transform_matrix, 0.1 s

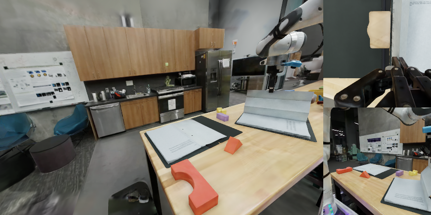R 358 -495 186, -1 -5 -100, -15 99 -5, 1. Camera 152 499 369, 81 -51 -30, -56 -82 -10
matrix: -0.989 -0.147 -0.011 0.358 -0.147 0.988 -0.048 -0.495 0.018 -0.046 -0.999 0.186; gripper: 0.001

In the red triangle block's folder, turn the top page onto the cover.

matrix: -0.985 -0.173 -0.002 0.365 -0.173 0.985 0.000 -0.483 0.002 0.000 -1.000 0.186; gripper: 0.000
